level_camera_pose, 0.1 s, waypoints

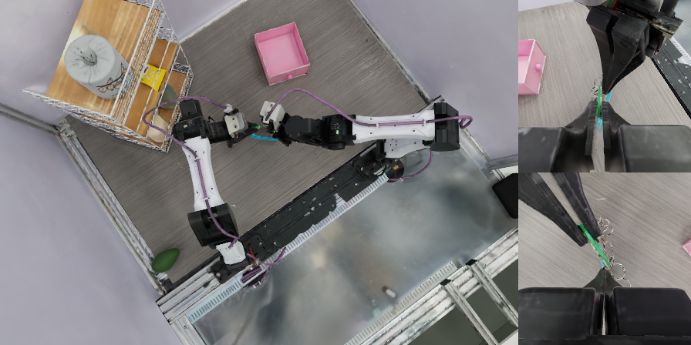R 28 1005 247, -77 57 30, 36 0 93, 0. L -19 968 244, 93 25 26, 27 -2 -96, 4. Camera 1181, 0 99 11, 100 0 0
R507751312423557530536500593000 L495742311593525526527498404004

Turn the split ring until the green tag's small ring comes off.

R508751312424558531538500593000 L495742311593525526527498404000
